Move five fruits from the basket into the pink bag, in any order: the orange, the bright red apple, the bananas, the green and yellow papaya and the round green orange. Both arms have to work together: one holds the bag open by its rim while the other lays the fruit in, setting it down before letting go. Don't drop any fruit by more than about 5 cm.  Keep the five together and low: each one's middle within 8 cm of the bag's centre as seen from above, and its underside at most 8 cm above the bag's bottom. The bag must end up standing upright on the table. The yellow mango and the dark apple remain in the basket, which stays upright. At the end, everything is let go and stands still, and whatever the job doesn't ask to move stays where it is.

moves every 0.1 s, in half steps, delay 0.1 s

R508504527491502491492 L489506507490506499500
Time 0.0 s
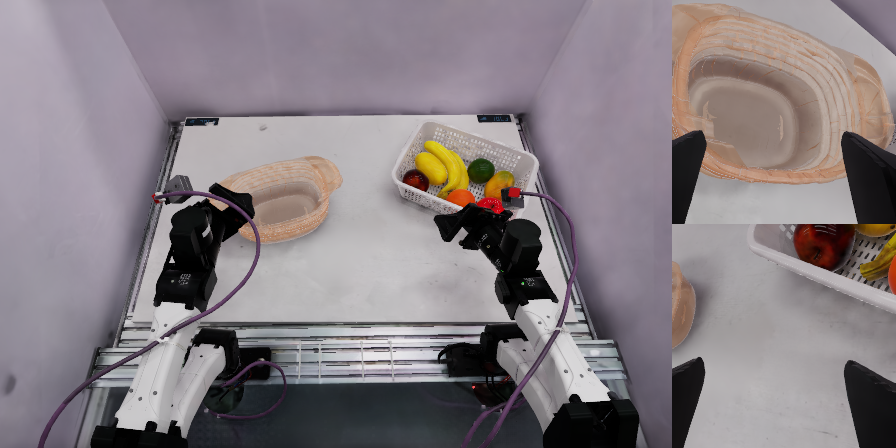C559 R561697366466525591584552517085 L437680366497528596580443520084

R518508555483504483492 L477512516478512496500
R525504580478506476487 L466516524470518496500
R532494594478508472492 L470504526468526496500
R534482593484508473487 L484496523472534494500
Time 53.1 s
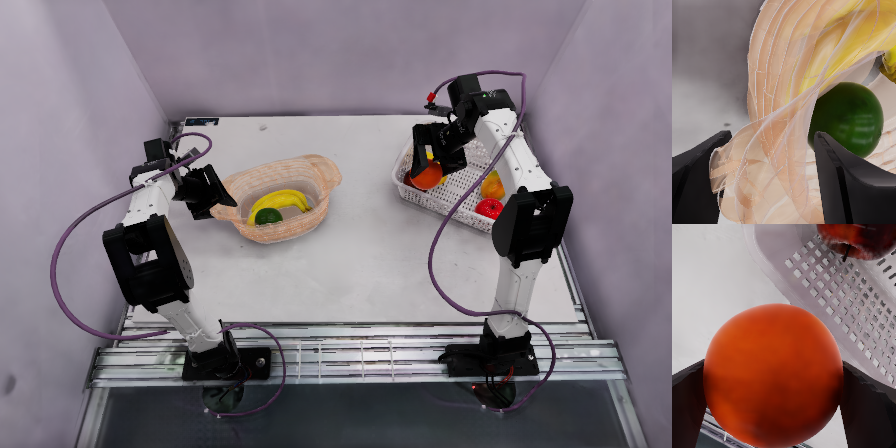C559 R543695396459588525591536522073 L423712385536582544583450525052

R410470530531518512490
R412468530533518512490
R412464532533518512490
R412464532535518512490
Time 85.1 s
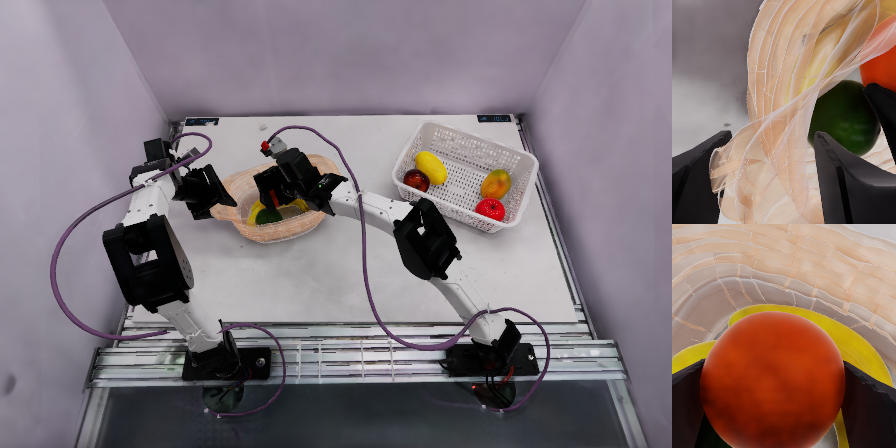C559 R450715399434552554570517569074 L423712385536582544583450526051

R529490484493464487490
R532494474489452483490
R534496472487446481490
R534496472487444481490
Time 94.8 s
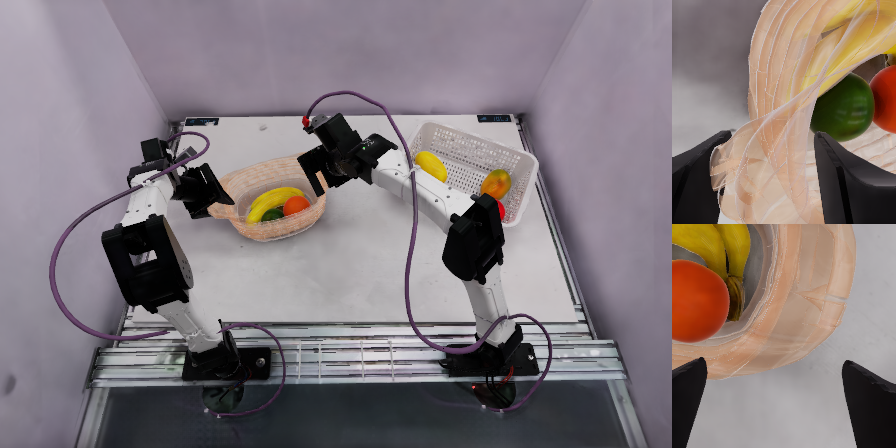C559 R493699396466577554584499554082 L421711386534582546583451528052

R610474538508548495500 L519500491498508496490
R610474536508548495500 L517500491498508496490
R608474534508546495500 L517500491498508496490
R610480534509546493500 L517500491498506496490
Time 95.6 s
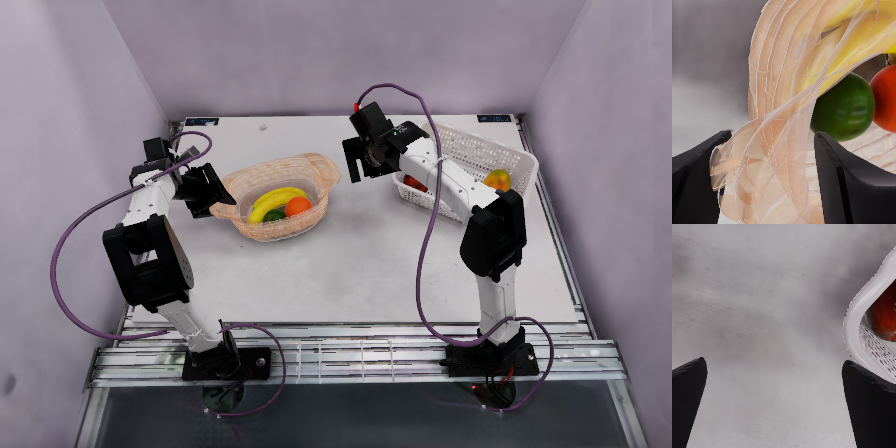C559 R521699402494582557598493520082 L422711386534582546583451526052

R612482528507546488500 L505500492
R612480526507546488500 L504500494
R612480526507546488500 L502500494
R612478530509544489500 L502500496
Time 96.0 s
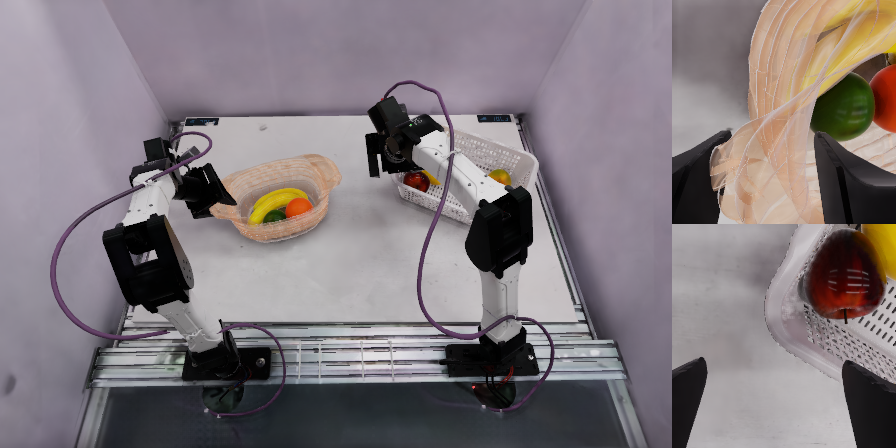C559 R536701404509584553599489502082 L423711385535582545583451525052

R610476534509544489500
R610476536509544487500
R608480536509544487500
R608494536505544484500
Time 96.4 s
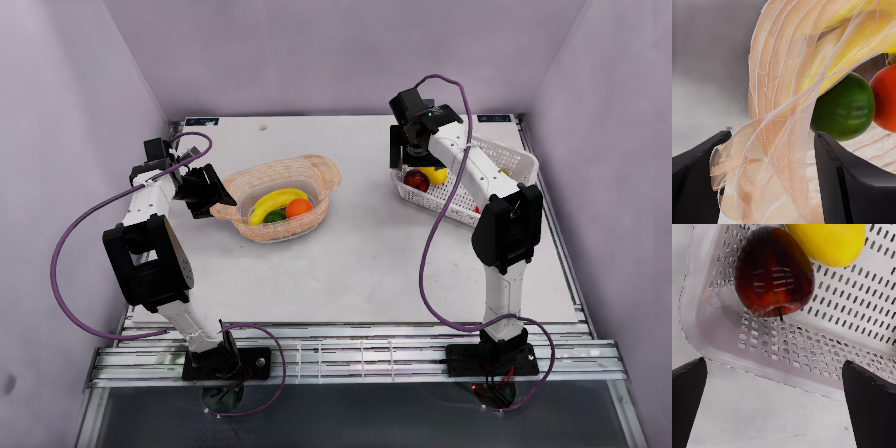C559 R550697407520584551598486484082 L423712385535582545583451525052

R610508532501544482500
R610512530499544482500
R612512528499544480496
R612508528499544480500
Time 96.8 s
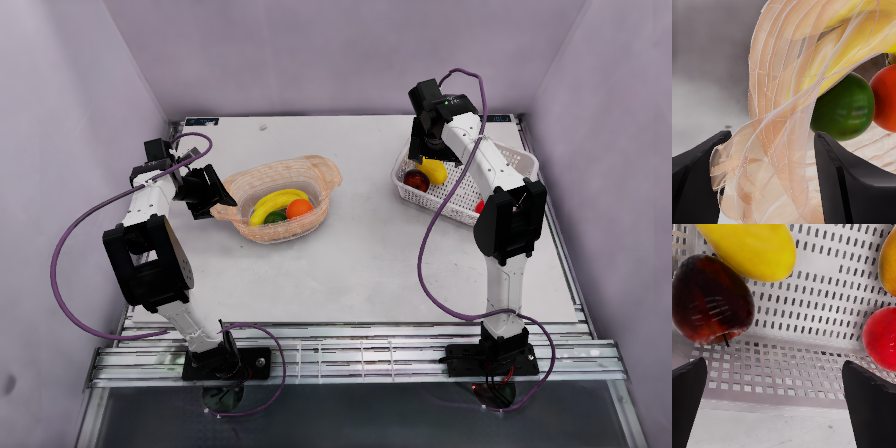C559 R564699409533584543592481467082 L423712385536582545583450525052

R612510528499544480500
R612514526499544480500
R613520520497538482500
R611522518497530482500
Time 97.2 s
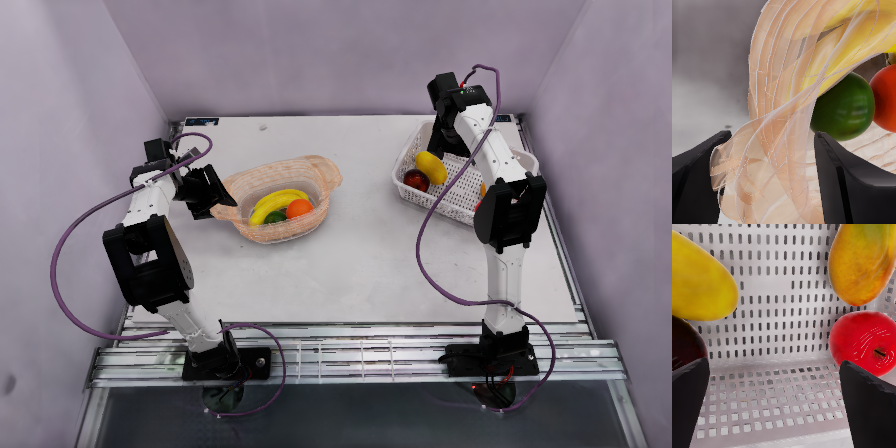C559 R578701413543584533584477451079 L423712385536582545583450525052

R605522517499524484500
R595518521501518484500
R581516524503514484500
R558510524503510484500
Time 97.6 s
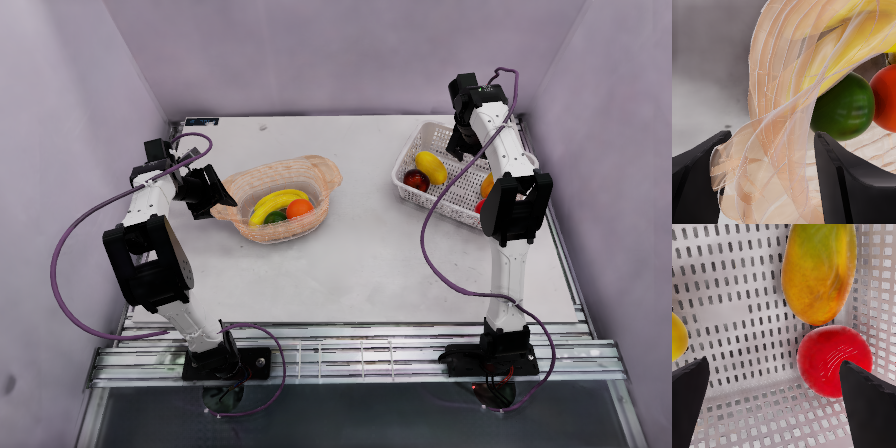C559 R590704413547584525578473443079 L423712385536582545583450525052

R550510526505508484500
R546506525505506484500
R549508521503506484500
R551508522505506484500
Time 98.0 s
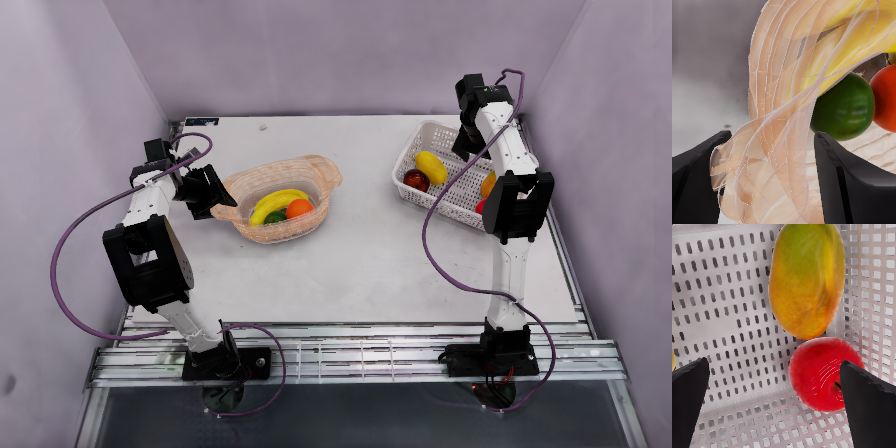C559 R593706414548584524577473442079 L423712385536582544583450525052

R551508522505506484500
R547506521505506484500
R547508521503506484500
R545510521503506484500
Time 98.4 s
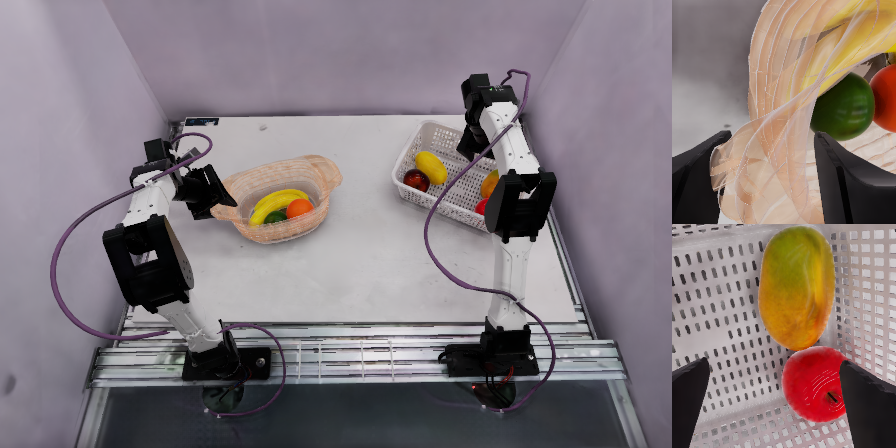C559 R596707414549584523576472441079 L423712385536582544583450525052

R541508519503504486500
R535502514503504486500
R531498516505504486500
R529498516505504486500
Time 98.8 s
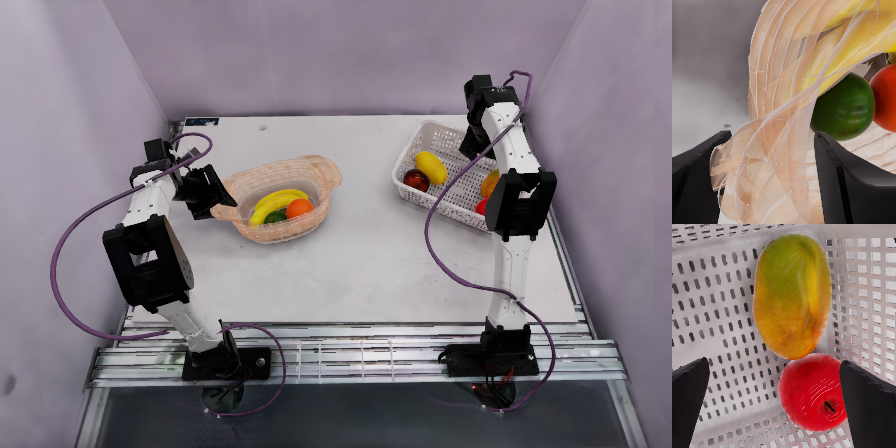C559 R598708415549584522575472440079 L423712385536582544583450525052

R527498516505502486500
R527500514505502486500
R525500514505502486500
R521502511505502490500
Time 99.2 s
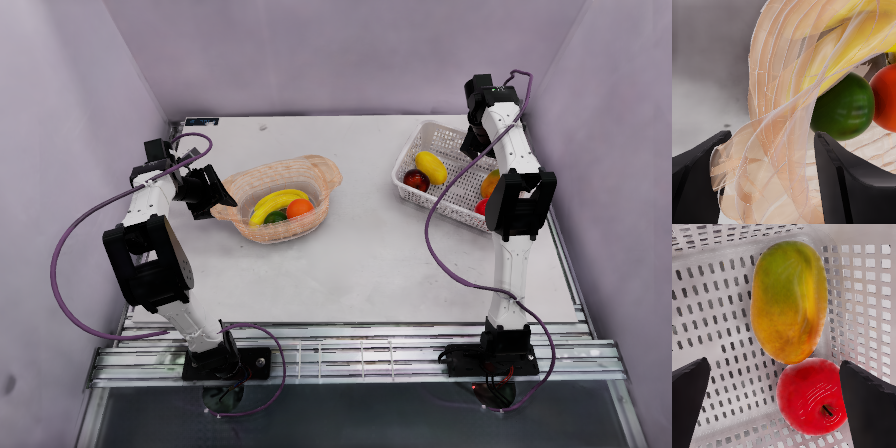C559 R600707416552582523574470440079 L423712385536582544583450525052

R514504505500502494500
R506508500
R500510496
R496504496
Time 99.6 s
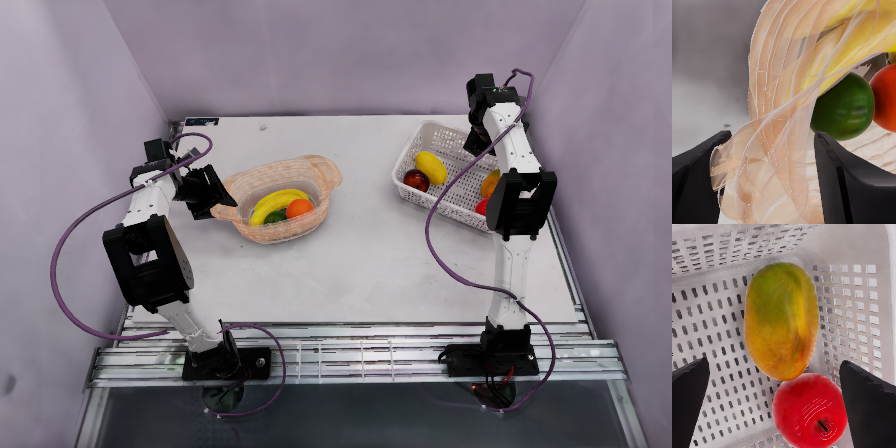C559 R602708417555580523572468439079 L423712385536582544583450525052

R496498496
R496496496
R496496496
R496496496
R496498496
R496498496
R496496496
R496498496
R496498498
hold
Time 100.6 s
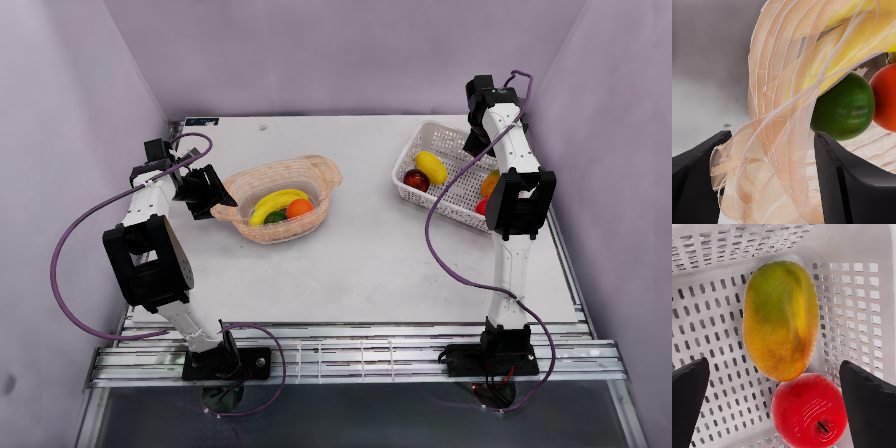C559 R602708417555581523572468439079 L423712385536582544583450525052

hold
hold
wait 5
R506524496496500502500
R515552491490500501500
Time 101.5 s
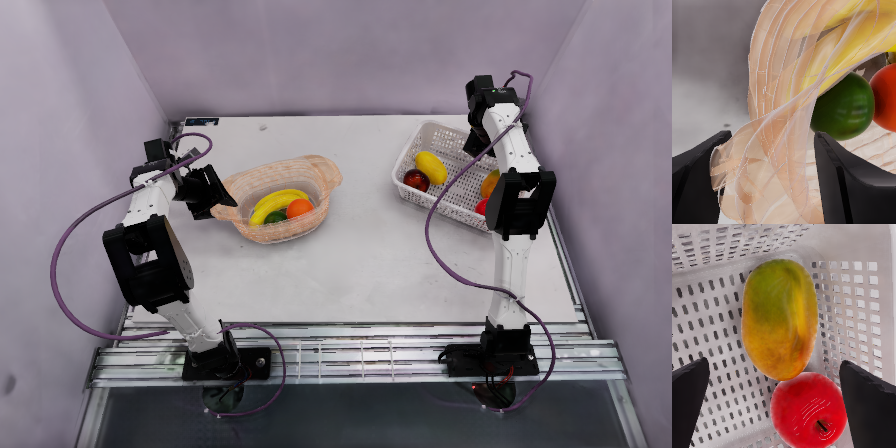C559 R602709416555581522572467439079 L423712385536582544583450525052

R519574485490500503500
R523574490494500502500
R522552500
R519526511510500501500
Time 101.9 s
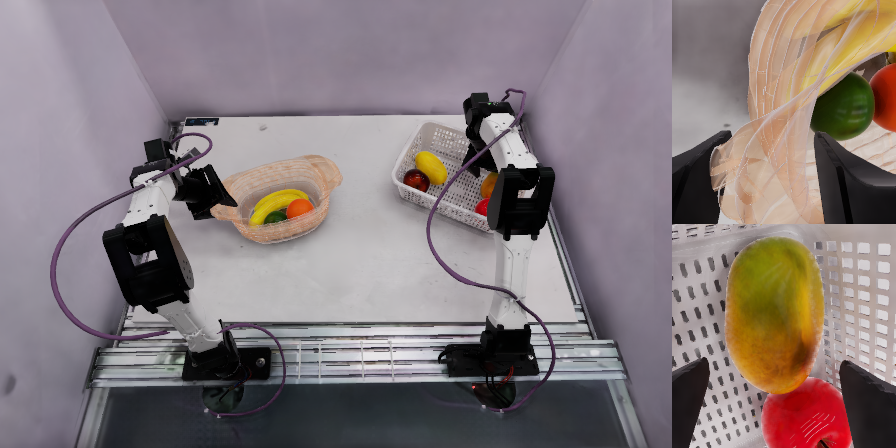C559 R604724410554583511572460443079 L423712385536582544583450525052

R515510519516498501500
R513504517516498501500
R513504515514498501500
R511504515512498501500
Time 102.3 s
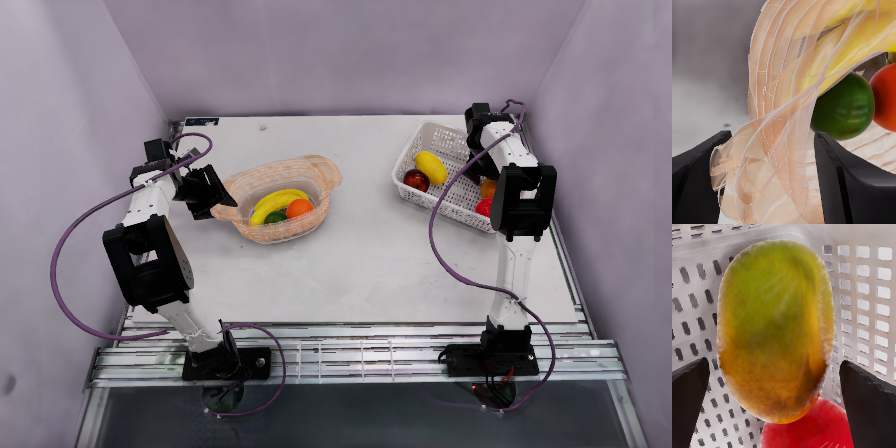C559 R605728410554583513572462443079 L423712385536582544583450525052

R511502515512498501500
R507498513510498501500
R509494511510500501500
R509494513510500501500
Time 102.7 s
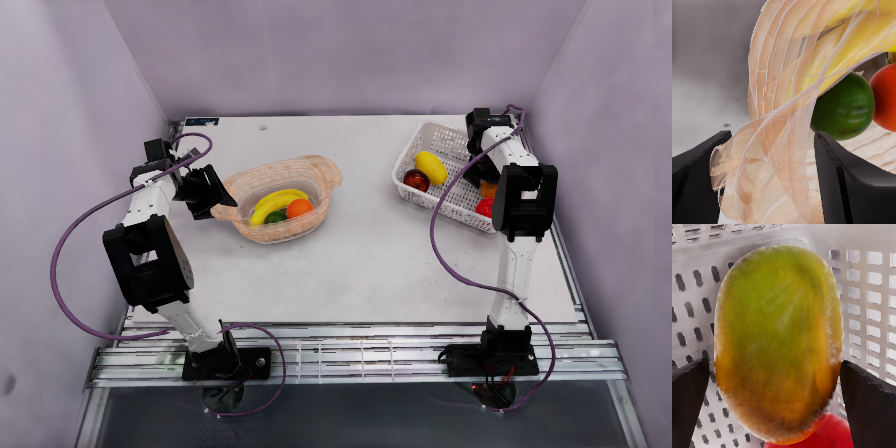C559 R606731410554583514573463442079 L423712385536582544583450525052

R509498509510500501500
R509494509508500501500
R507490509508500501500
R507490511506500500500
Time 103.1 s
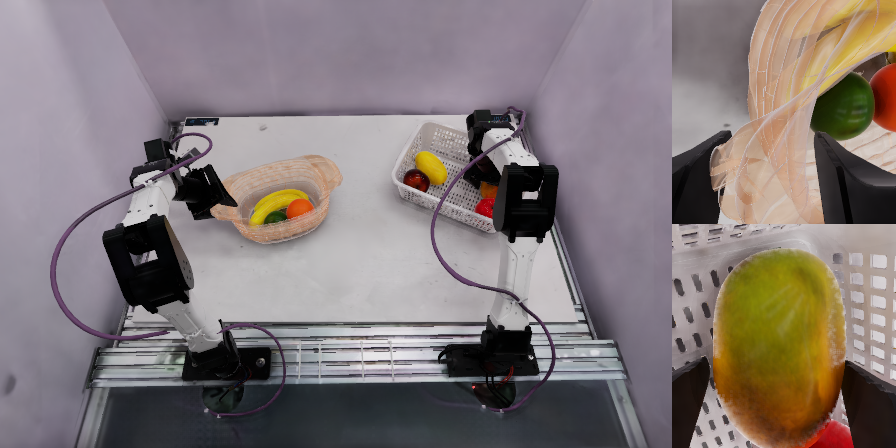C559 R607732410554583515573463442079 L423712385536582544583450525052

R505490510506498500500
R505490508506498500500
R505490508506498500500
R506490506
R504490506
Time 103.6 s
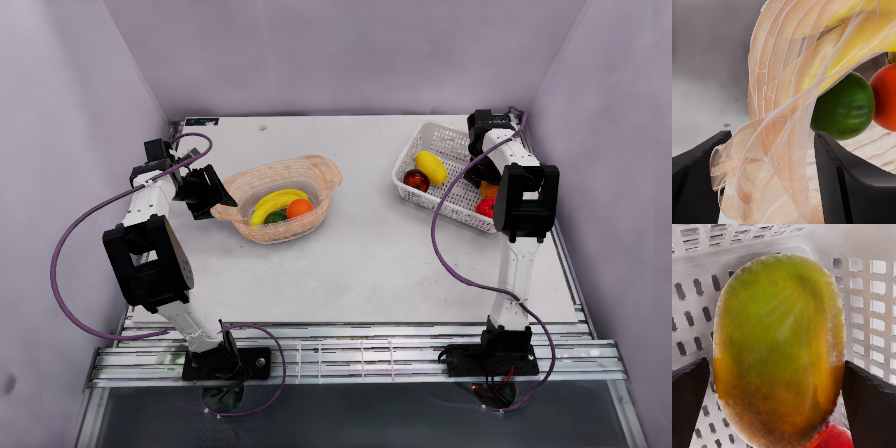C559 R607731411553583517573465442079 L423712385536582544583450525052

R502492504
R500496502
hold
hold
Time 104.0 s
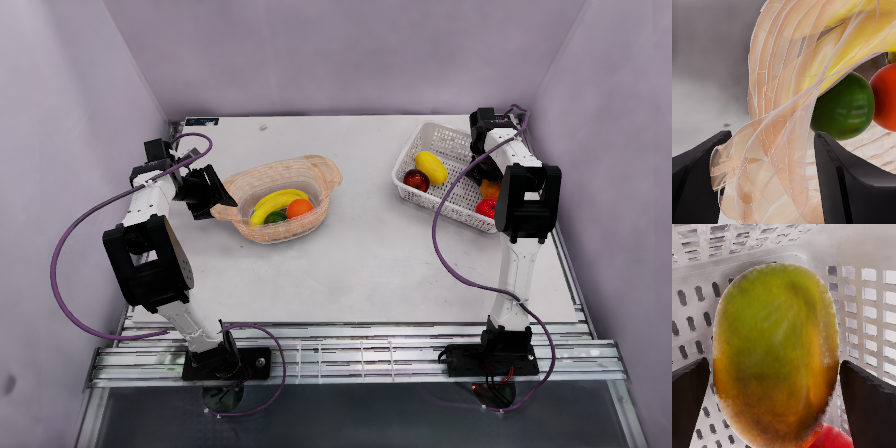C559 R608730412553583518573465441079 L423712385536582544583450525051

hold
hold
R498502498500500500460
R498500498500500500460
R498500500500500500460
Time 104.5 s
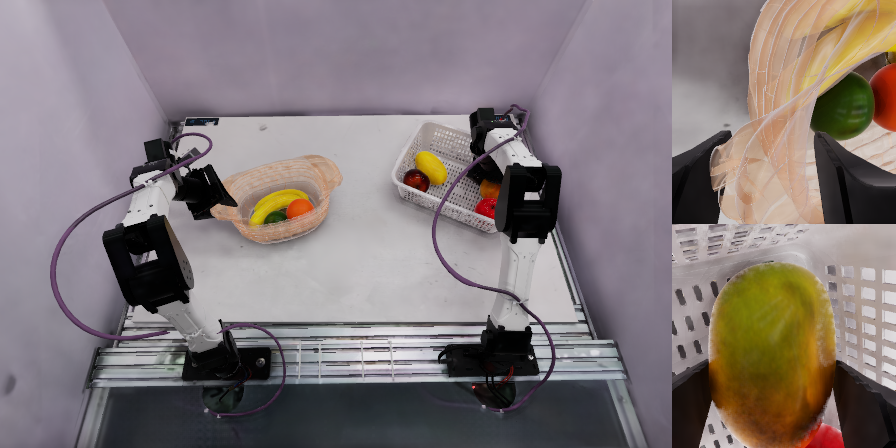C559 R608730411553583518573465441068 L423712385536582544583450525051

R498500500500502500460
R498500500500502500460
R498500500500502500460
hold
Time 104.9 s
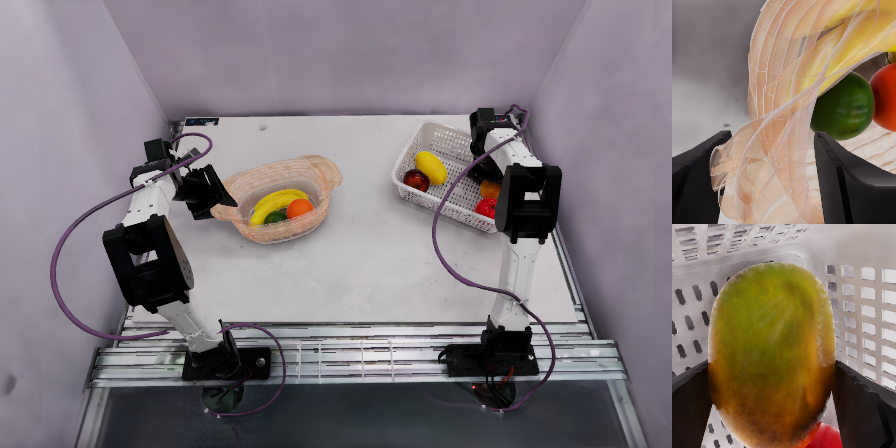C559 R608730411553583518573465441067 L423712385536582544583450525051

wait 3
R496452500500500500490
R490404499502496500490
R474364502506490498490
R458342501510484497490
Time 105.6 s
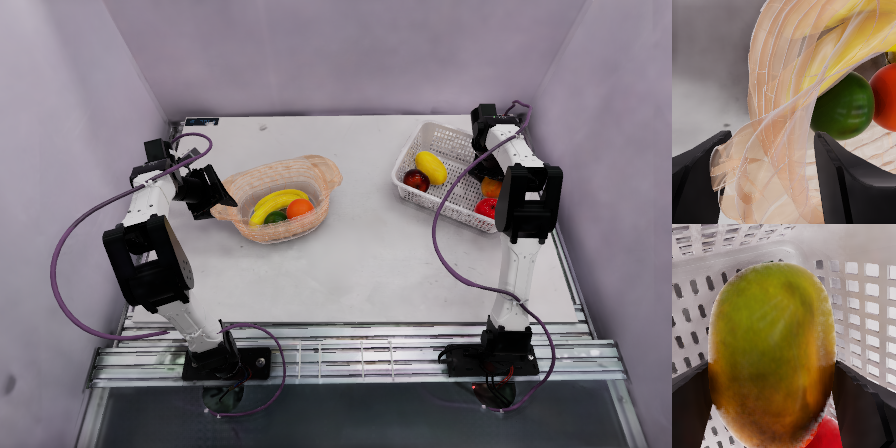C559 R608722412554582518573466441067 L423712385536582544583450525051

R432344493510476497490
R410352490508472497490
R405388487506466494490
R411422486506462494490
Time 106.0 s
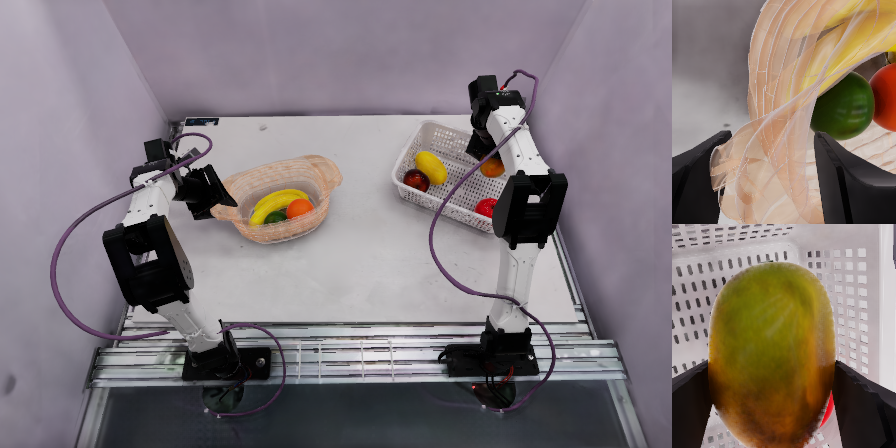C559 R596699413551580532579471445067 L423712385536582544583450525051

R415454484505460492490
R417470488507460492490
R412480502510460495490
R405488511514458495490
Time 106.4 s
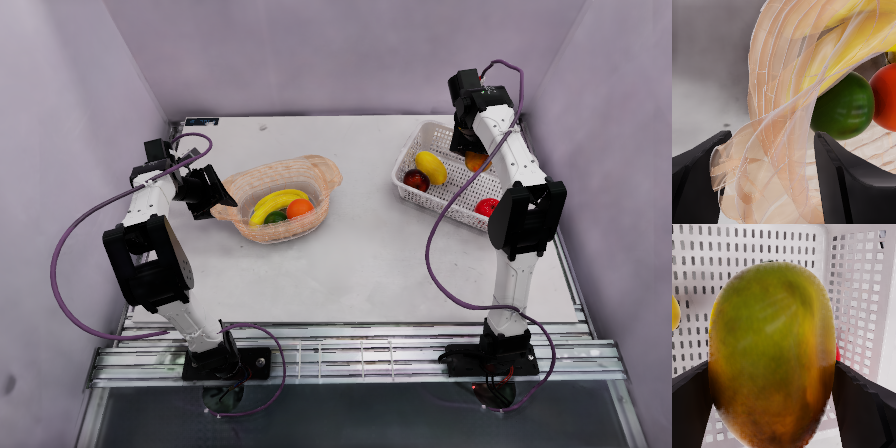C559 R581693409545578543587470461067 L423712385536582544583450525051

R403490515516460495490
R401490515518460497490
R401486517518460497490
R401484517518460497490
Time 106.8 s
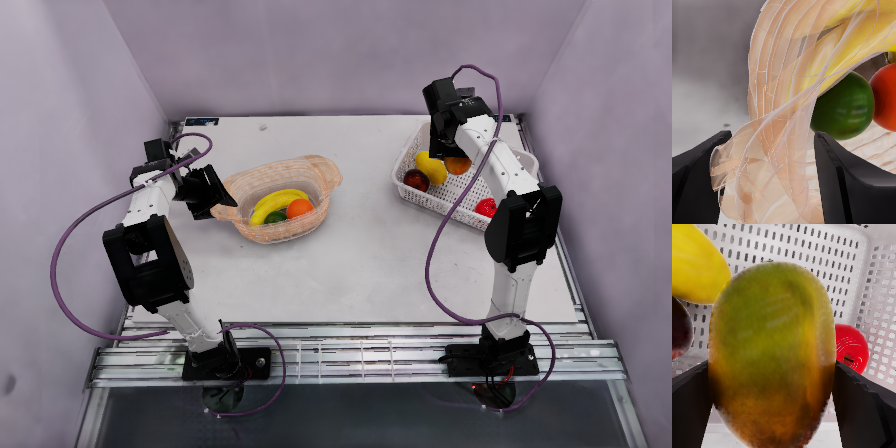C559 R568693408539576552592470475067 L423712385536582544583450525051

R401484517518460497490
R399486517518460497490
R397488515518460497490
R397486513520460499490
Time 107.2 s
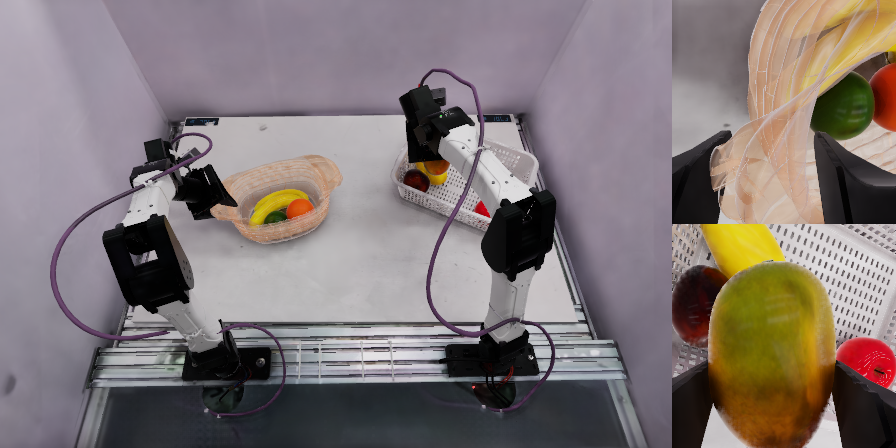C559 R554692408529572563595470490067 L423712385536582544583450525051

R395484513520460499490
R395482513520460499490
R393480515520460499490
R393482513520460499490
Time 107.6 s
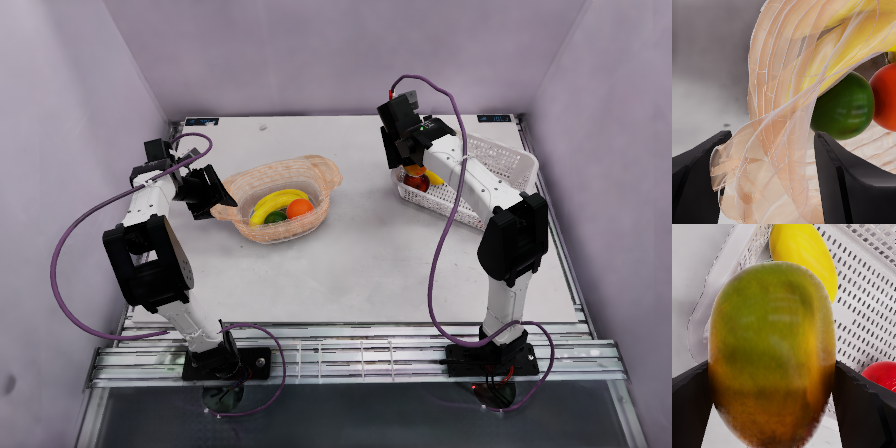C559 R540691408518568571595470505067 L423712385536582544583450525051

R393484511520460499490
R393486511520458499490
R391486510520458499490
R389486510518458499490
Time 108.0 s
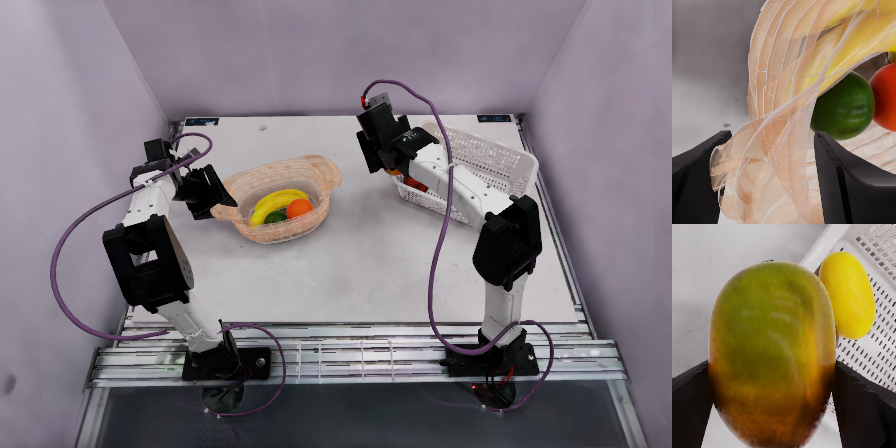C559 R526689408505564577593469520067 L423712385536582544583450525051

R387488510518458499490
R385492512518458497490
R381494514518458497490
R376498518518458497490
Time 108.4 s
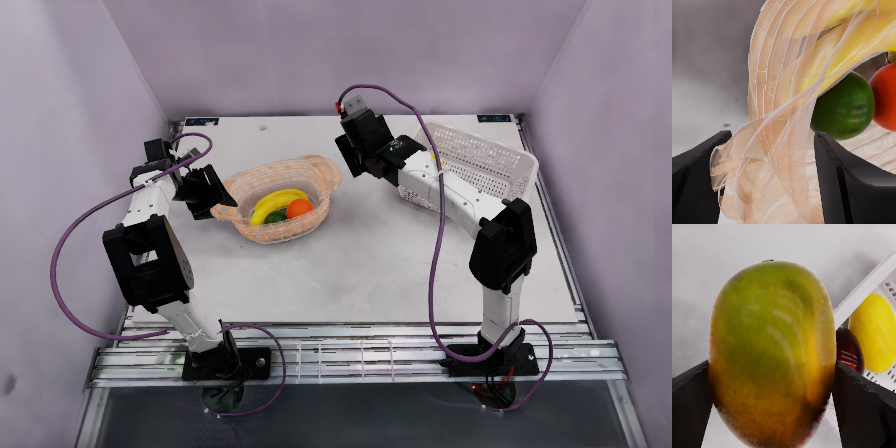C559 R511687406490559580587466536067 L423712385536582544583450525051

R374496517520458499490
R373490517520458501490
R373486515522458502490
R371484515522458502490
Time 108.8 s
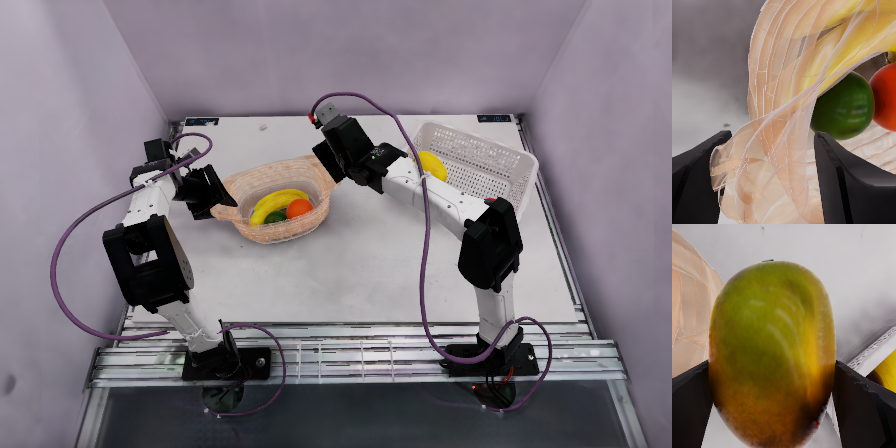C559 R498687406478556580580464547067 L423712385536582544583450525051

R371486513522458502490
R371488511520458501490
R371488511520456501490
R371488509522456502490
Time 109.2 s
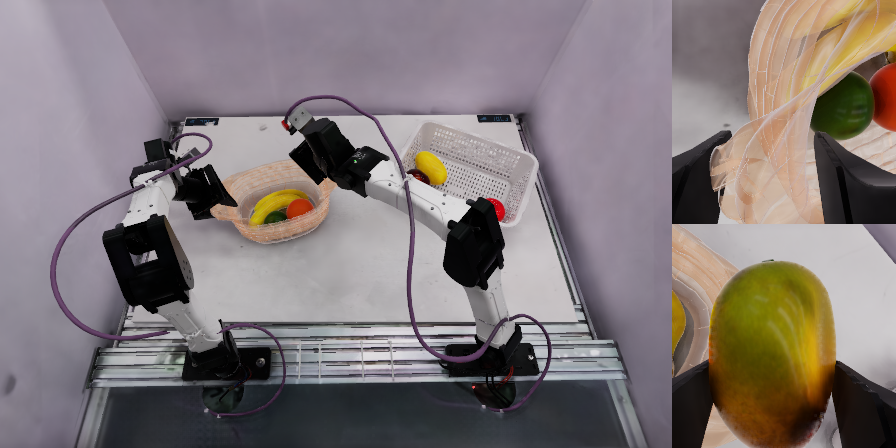C559 R483686406465552578571460558067 L423712385536582544583450525051

R371494507522452502490
R371500503524450502490
R376518501520452499490
R382532502518456499490
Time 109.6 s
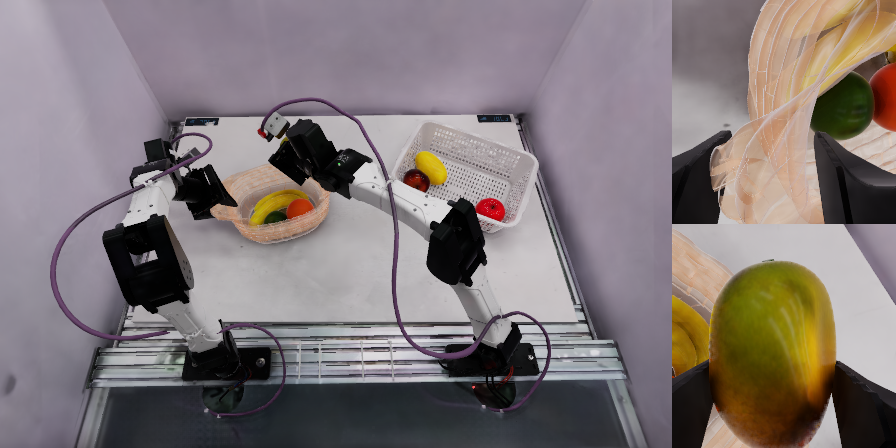C559 R469687406451548573559456568067 L423712385536582544583450525051

R402552501514464499490
R420570500510468497490
R440582502508474499490
R450584503508478499490
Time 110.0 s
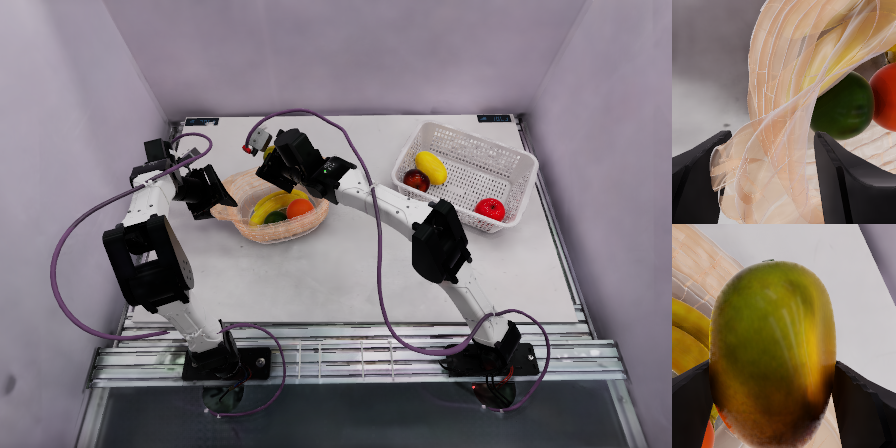C559 R460695406444549567548453574067 L423712385536582544583450525051

R460578503506482498490
R464576503506484500490
R468566504508488503490
R470562502508490505490
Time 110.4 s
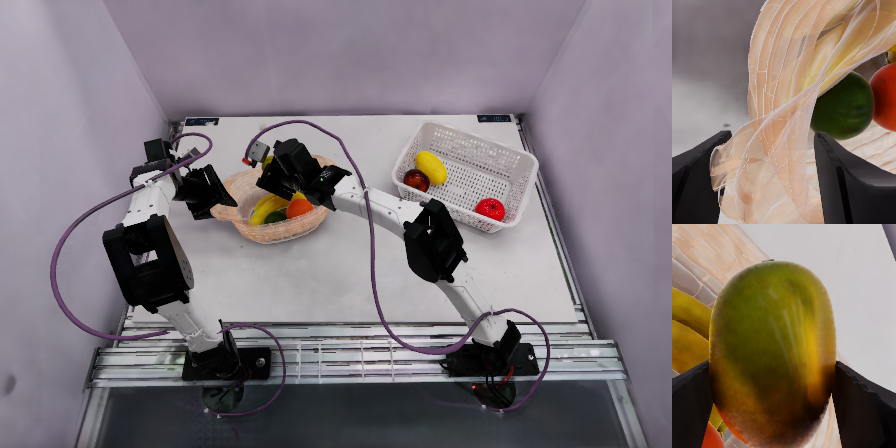C559 R458704405442550564544453576067 L423712385536582544583450525051

R472556504508490505490
R472550504508490505490
R474540504508490505490
R474540502508492503490
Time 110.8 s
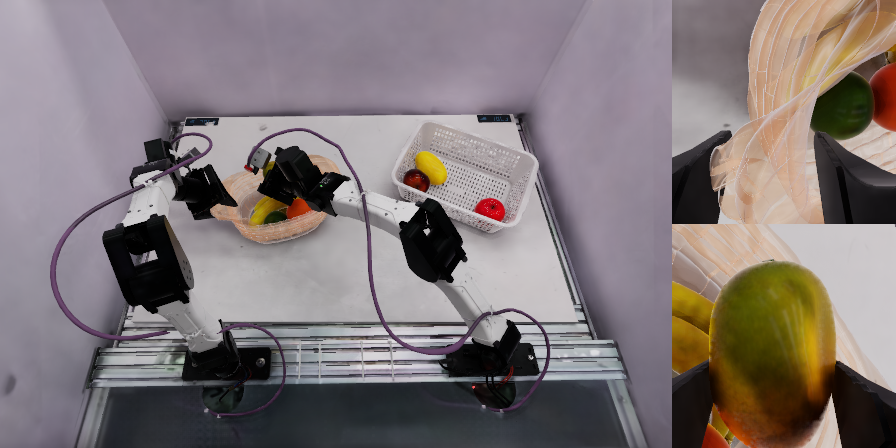C559 R458709406442550564544453576067 L423712385536582544583450525051

R476540502508492503490
R478544502506492502490
R478550500506492500490
R480548501506492500490
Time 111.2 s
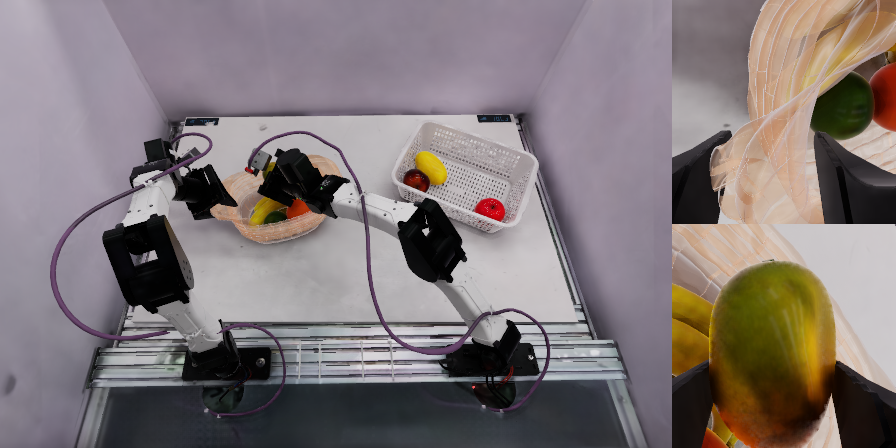C559 R458710406441549564544453576067 L423712385536582544583450525051

R478544500506492500490
R480538501506492500490
R478532500506492502490
R480530501506492502514
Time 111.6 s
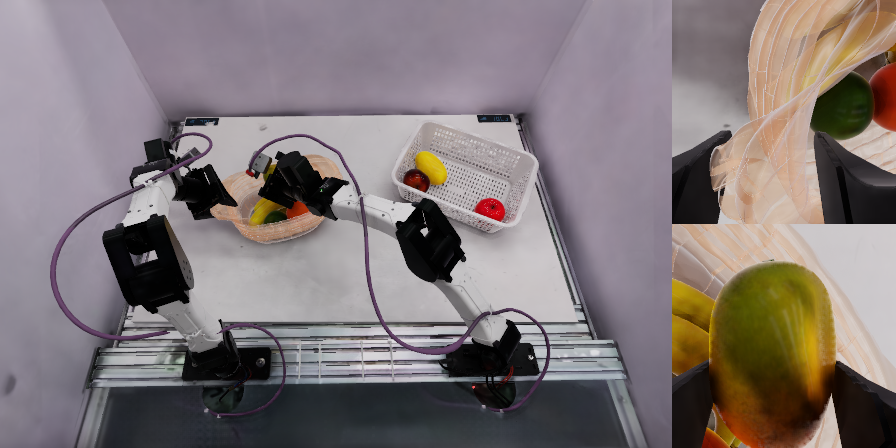C559 R458712406441549564544453576067 L423712385536582544583450525051

R480532501504492500513
R480532499504492500512
R482528499504494500500
R486518499504494500500
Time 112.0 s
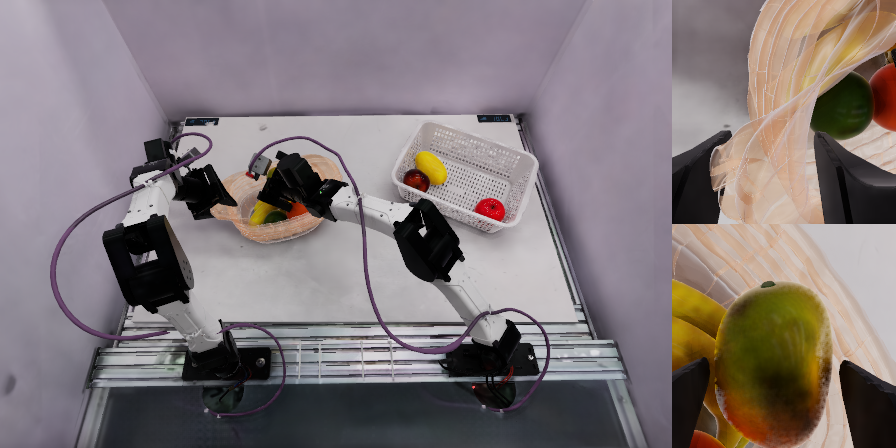C559 R456715406440548564543452576079 L423712385536582545583450525051

R490506497
R496504498
hold
hold
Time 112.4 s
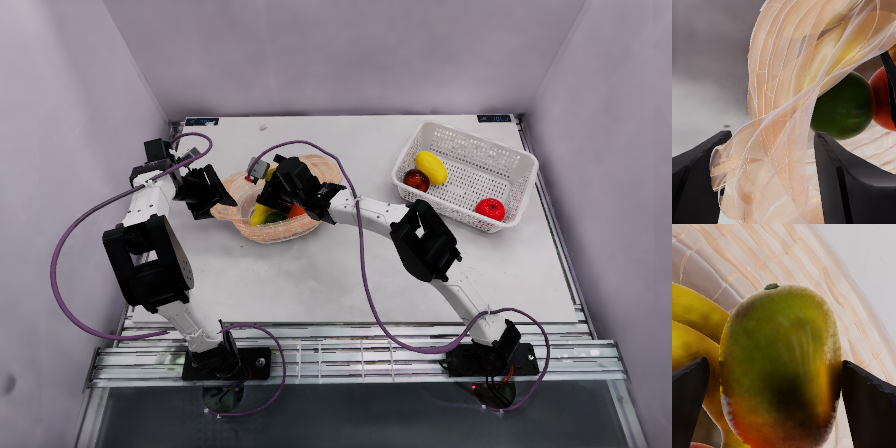C559 R455715406438546564542451576079 L423712385536582545583450525051

hold
hold
R491458481
R482414465498502500500
R494372466494506502500
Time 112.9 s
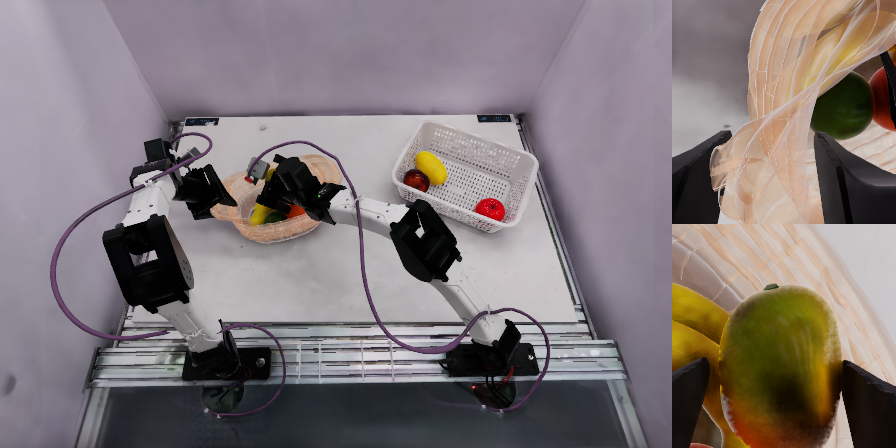C559 R455715405439547563541451577079 L423712385536582545583450525051

R508332470494510504500
R519350487495512508500
R560374500490522503500
R588402498484528501500
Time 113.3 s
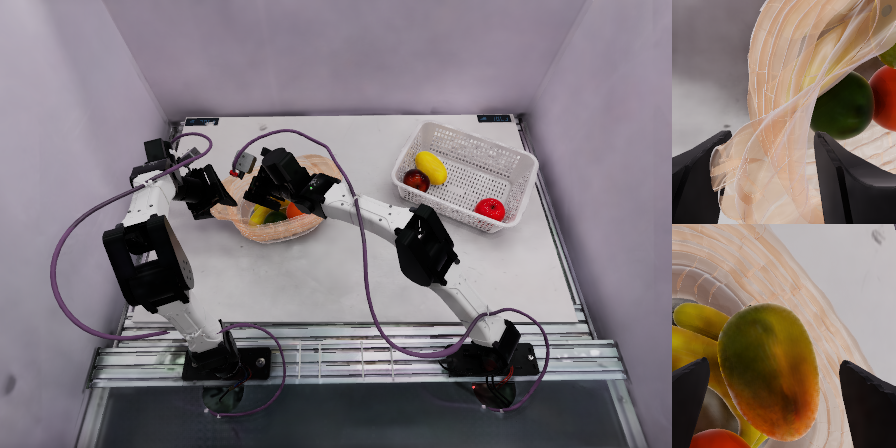C559 R452702399439551560540454580079 L423712385536582545583450525051

R610420500480530499500
R624418505482534501500
R632422507484534501500
R632436505482534499500
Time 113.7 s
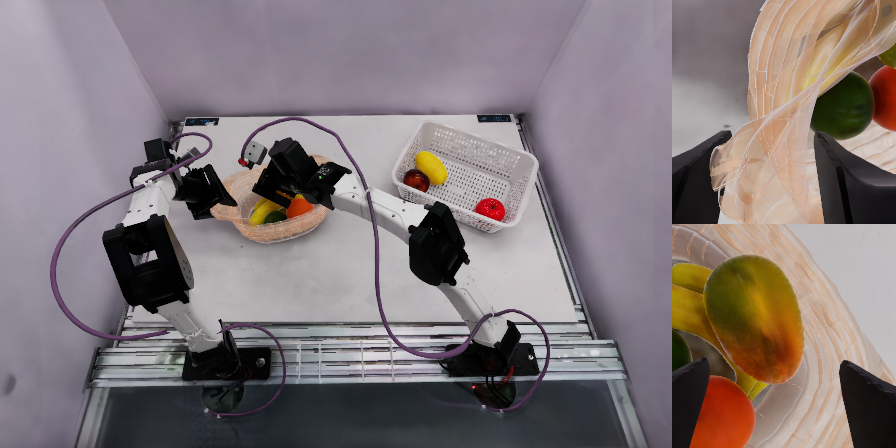C559 R463698399446559560546460579079 L423712385536582545583450525051

R626450499482530499500
R625462497480530497500
R627466493480530497500
R625460495482528499500
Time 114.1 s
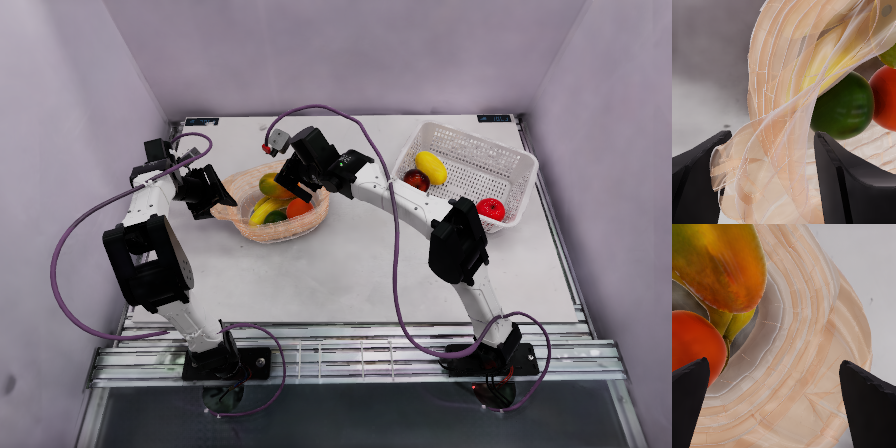C559 R478697399455567560553466578079 L423712385536582545583450525051

R623458490482528499500
R621456490482526499500
R619458488482526499500
R626468483478526496500
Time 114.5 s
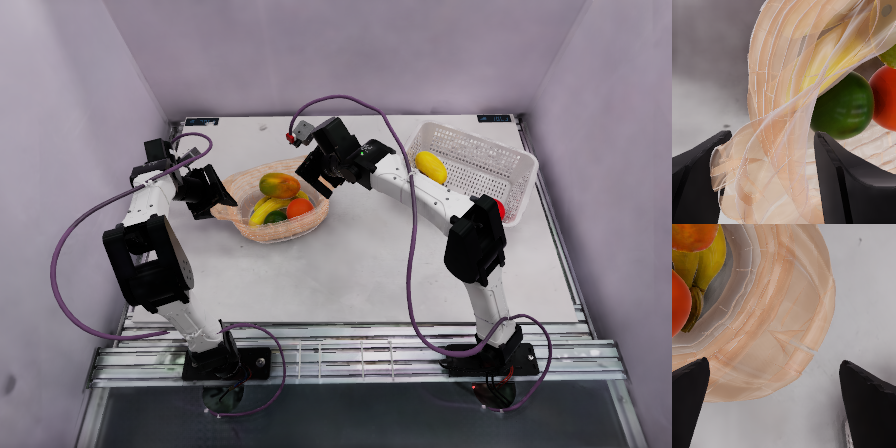C559 R493695399463572559561471574079 L423712385536582545583450525051

R628476481476526494500
R622474480478526496500
R618472478478524496500
R616470474478524496500
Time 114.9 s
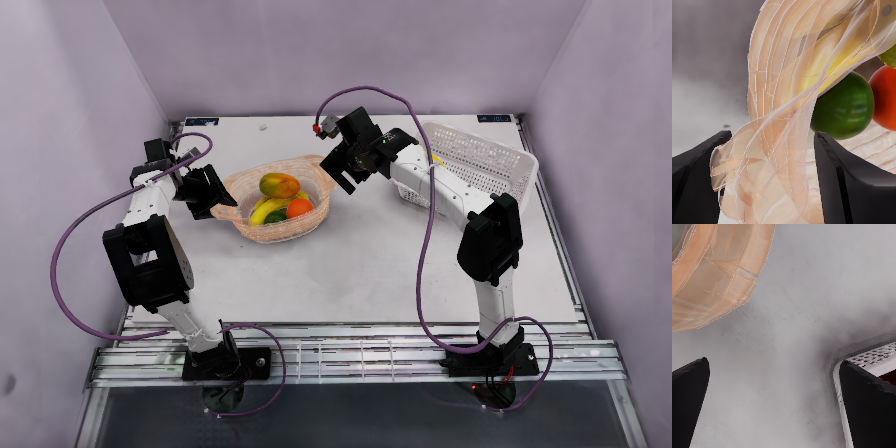C559 R509696399472580554568476569079 L423712385536582545583450525051

R616470474478524496500
R616470472478524496500
R616470472478524496500
R614470470480522497500
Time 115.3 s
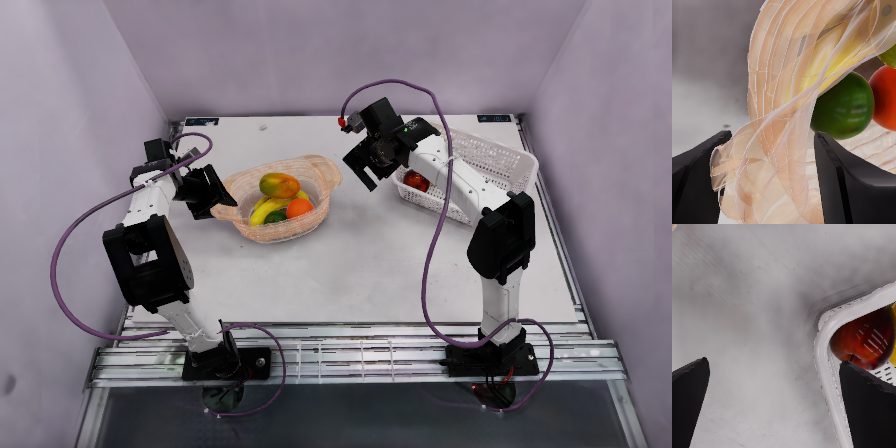C559 R526697398481586547575482564079 L423712385536582544583450525051

R614468470480522497500
R612466470480522497500
R613466468480522497500
R610466470480522497500
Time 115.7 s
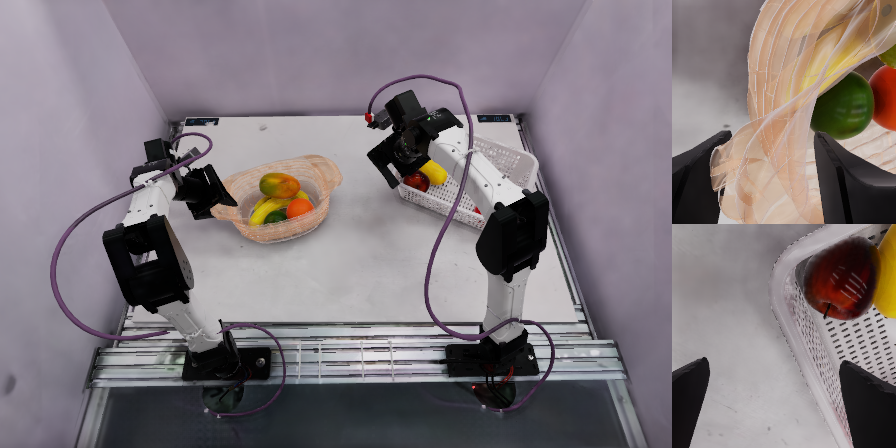C559 R539698397488591539580486558079 L423712385536582544583450525051

R608460471482520497500
R606456473484518497500
R604460473482518497504
R604470471480518495505
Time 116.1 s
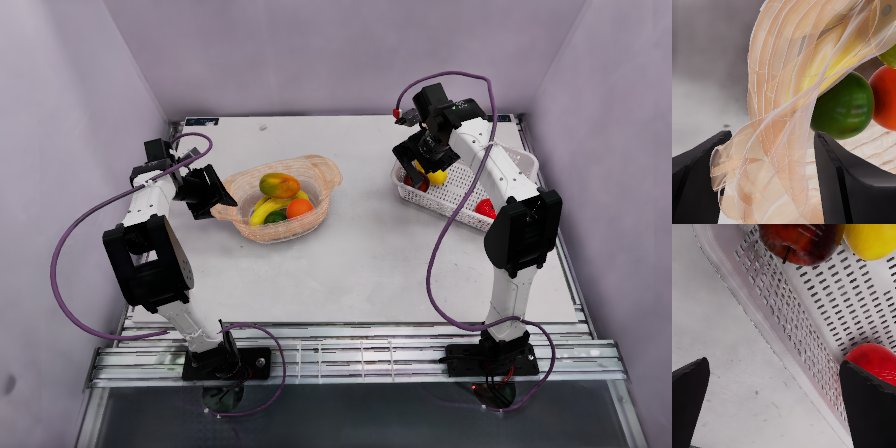C559 R556696396494595532587489549080 L423712385536582544583450525051

R604482471478518494500
R602496471474518492500
R600510471470516492500
R598514473470516494500
